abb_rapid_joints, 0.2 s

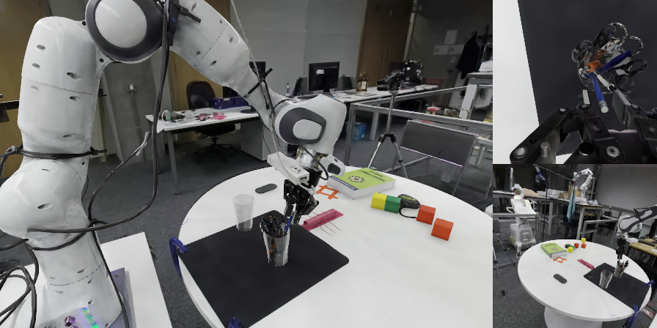R joints -5 20 -2 -113 6 117 -10, 538 -53 164, -25 11 -96, 2 99 10, 32. Camera 131 -582 590, 42 83 -37, 89 -46 -2
MoveAbsJ [-4.9,19.9,-2.5,-112.7,6.1,117.4,-10.4], vmax, fine, tool0;
g_MoveTo 31.9;

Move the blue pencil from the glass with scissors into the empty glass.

g_MoveTo 0.0;
